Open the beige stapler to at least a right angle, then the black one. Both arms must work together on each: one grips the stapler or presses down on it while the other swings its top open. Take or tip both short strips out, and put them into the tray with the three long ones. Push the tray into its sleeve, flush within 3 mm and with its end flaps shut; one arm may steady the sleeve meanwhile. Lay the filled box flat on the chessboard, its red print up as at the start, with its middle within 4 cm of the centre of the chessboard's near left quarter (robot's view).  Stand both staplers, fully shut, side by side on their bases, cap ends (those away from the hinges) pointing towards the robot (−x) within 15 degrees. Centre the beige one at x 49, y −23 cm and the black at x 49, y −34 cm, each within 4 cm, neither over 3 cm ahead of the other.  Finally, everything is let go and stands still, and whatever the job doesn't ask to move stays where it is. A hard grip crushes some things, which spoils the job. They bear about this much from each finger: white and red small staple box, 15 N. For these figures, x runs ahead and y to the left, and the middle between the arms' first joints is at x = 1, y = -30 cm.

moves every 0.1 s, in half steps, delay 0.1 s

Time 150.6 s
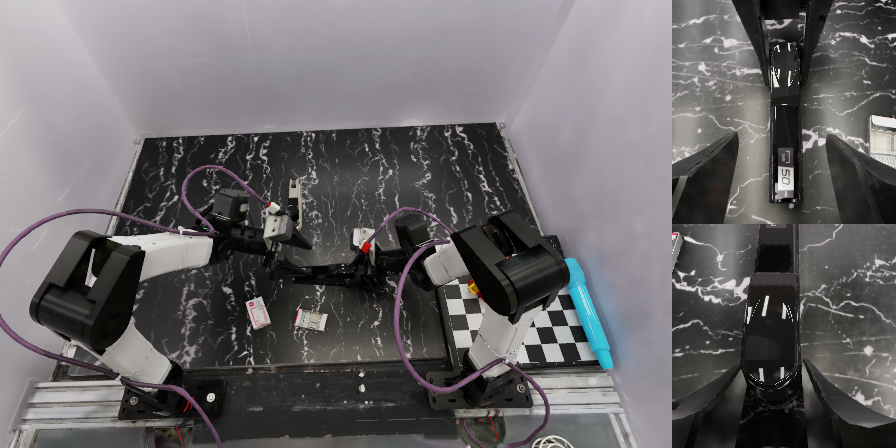C558 R503699340408539505504496600036 L482684345594533491490500400062

L500514494495500503500
L498512496
L500506497
hold
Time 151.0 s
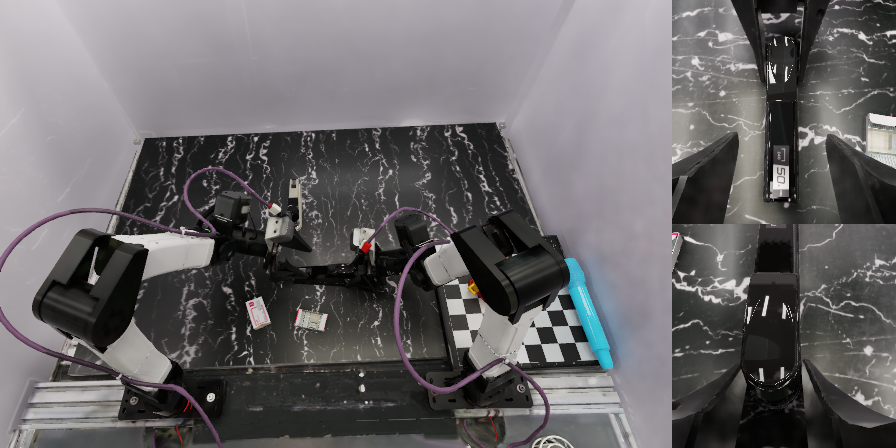C558 R503699340408539505504496600036 L482685344594534490490498400062

hold
L521510497
L542520497
L561528497
L567528502
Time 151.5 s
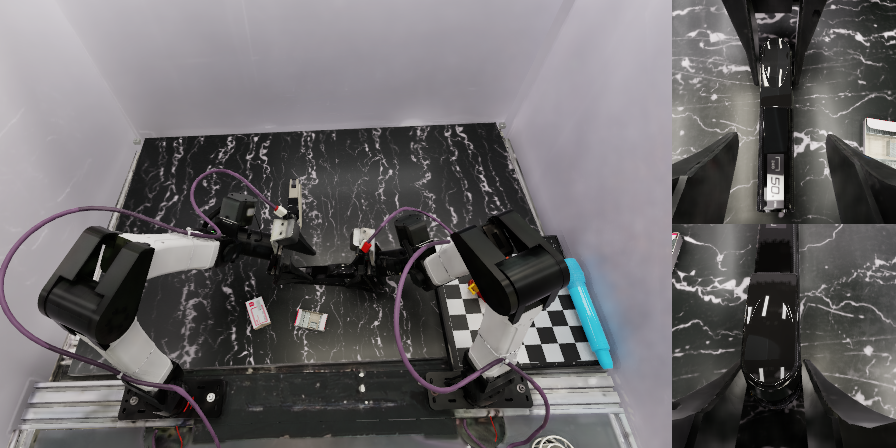C558 R503699340408539505504496600036 L487689342593535487488495401062

L546512514505496497500
L544504519508494494500
L540498521508494494500
L542498518508494494500
